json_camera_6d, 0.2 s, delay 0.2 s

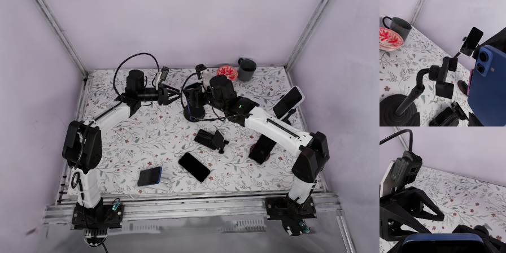R 12 -149 860, -62 -41 67, 78 -41 48, 71. L -49 -140 922, 96 -7 26, 26 45 -86, 51. Camera 971, 1 -46 -89
{"right": {"position": [0.012, -0.149, 0.860], "rotation": [-0.076, -0.817, -0.571, 0.778, -0.407, 0.479], "gripper": 0.071}, "left": {"position": [-0.049, -0.140, 0.922], "rotation": [0.056, -0.891, -0.450, 0.259, 0.449, -0.855], "gripper": 0.051}}

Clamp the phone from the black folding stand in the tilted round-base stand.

{"right": {"position": [0.008, -0.164, 0.840], "rotation": [-0.015, -0.797, -0.604, 0.777, -0.390, 0.495], "gripper": 0.030}, "left": {"position": [-0.048, -0.142, 0.923], "rotation": [0.047, -0.896, -0.442, 0.254, 0.439, -0.862], "gripper": 0.050}}
